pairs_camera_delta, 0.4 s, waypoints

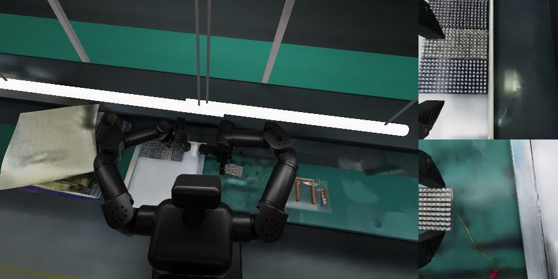R 88 162 1303, 9 53 84, 26 -83 50, 68. L -192 55 1354, -21 38 90, 97 21 14, 90. Camera 1260, 2 -51 -86

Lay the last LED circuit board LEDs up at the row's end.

R: position x=-10 y=-13 z=-4 rotation rx=+1.6 ry=+3.2 rz=+6.5 grip=-11 | L: position x=+1 y=+7 z=-26 rotation rx=+0.7 ry=+0.5 rz=-1.0 grip=-1
